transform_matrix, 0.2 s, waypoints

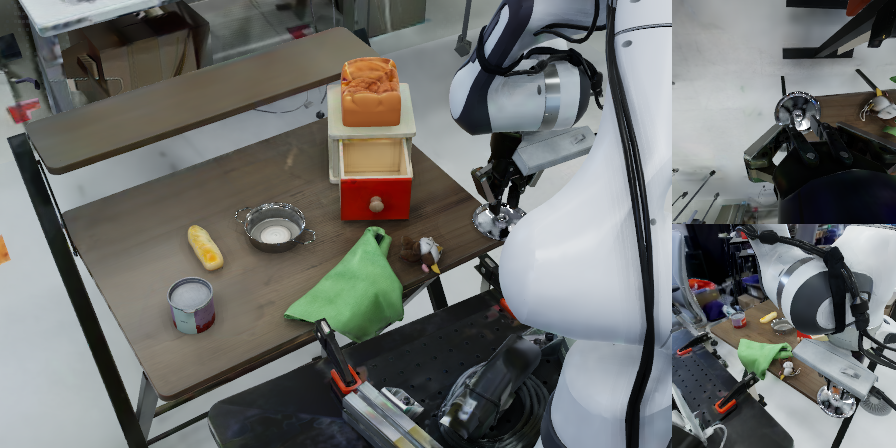R 514 -253 40, -1 0 -100, -6 100 0, 34. Camera -317 436 954, 67 -31 -68, -42 -91 0
matrix: -0.998 -0.061 -0.009 0.514 -0.061 0.998 0.004 -0.253 0.009 0.004 -1.000 0.040; gripper: 0.034

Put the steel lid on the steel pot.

matrix: -0.998 -0.060 -0.006 0.514 -0.060 0.998 0.001 -0.256 0.006 0.002 -1.000 0.019
